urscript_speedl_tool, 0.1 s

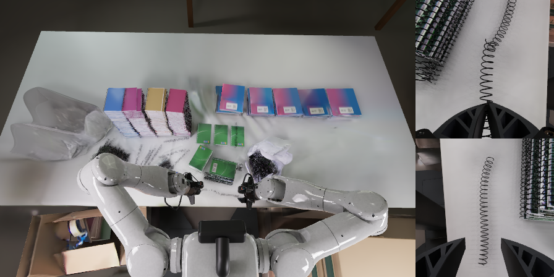R 185 1155 181, -42 91 6, 13 0 99, 34. L -26 1178 206, 42 91 6, 15 0 -99, 10. Camera 1235, 1 92 39, 100 -2 0

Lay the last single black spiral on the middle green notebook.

speedl(in_tool([0.043, -0.005, 0.123, 0.00, 0.00, 0.00]), a=5) # right
rq_move(158) # right
speedl(in_tool([0.057, -0.024, -0.105, 0.02, 0.02, 0.01]), a=5) # left
rq_move(255) # left
